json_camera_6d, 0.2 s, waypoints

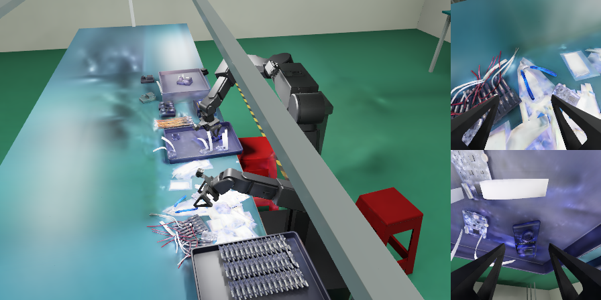R -74 -96 1899, 13 74 66, -64 -44 63, 73. L -111 198 1423, -76 51 39, 11 -49 86, 89. Camera 1048, 0 -83 -56
{"right": {"position": [-0.074, -0.096, 1.899], "rotation": [-0.756, 0.504, -0.418, -0.642, -0.442, 0.627], "gripper": 0.073}, "left": {"position": [-0.111, 0.198, 1.423], "rotation": [-0.636, -0.703, -0.317, 0.113, -0.492, 0.863], "gripper": 0.089}}

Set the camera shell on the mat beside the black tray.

{"right": {"position": [-0.074, -0.085, 1.907], "rotation": [-0.754, 0.506, -0.418, -0.643, -0.441, 0.626], "gripper": 0.074}, "left": {"position": [-0.111, 0.198, 1.423], "rotation": [-0.637, -0.703, -0.317, 0.113, -0.492, 0.863], "gripper": 0.089}}
